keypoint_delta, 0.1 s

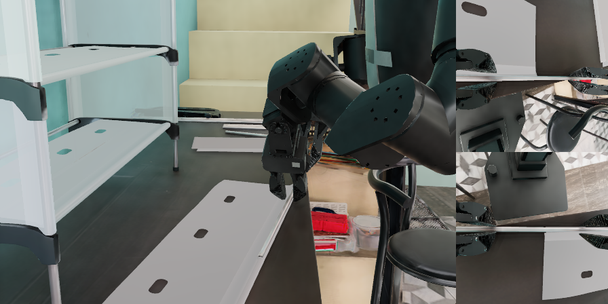R 194 361 1185, -19 93 -33, -96 -10 27, 9. L 132 363 980, 16 82 55, 96 0 -27, 15. Camera 377, 0 26 96, 100 -1 0

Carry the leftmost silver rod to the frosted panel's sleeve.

R498499492511501495485498502 L500500500485500504515500495
